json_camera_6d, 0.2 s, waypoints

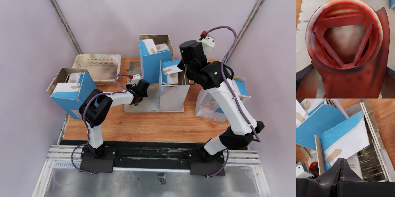R 166 -171 706, 12 -57 81, 90 40 15, 0. L -75 -39 1069, -13 -34 93, 98 -18 7, 72. Camera 952, -2 -51 -86
{"right": {"position": [0.166, -0.171, 0.706], "rotation": [0.415, -0.715, -0.563, 0.902, 0.404, 0.152], "gripper": 0.000}, "left": {"position": [-0.075, -0.039, 1.069], "rotation": [-0.147, -0.924, -0.354, 0.981, -0.182, 0.067], "gripper": 0.072}}

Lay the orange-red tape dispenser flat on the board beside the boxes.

{"right": {"position": [0.166, -0.171, 0.706], "rotation": [0.412, -0.716, -0.563, 0.903, 0.404, 0.147], "gripper": 0.000}, "left": {"position": [-0.076, -0.040, 1.069], "rotation": [-0.147, -0.926, -0.349, 0.981, -0.182, 0.069], "gripper": 0.087}}
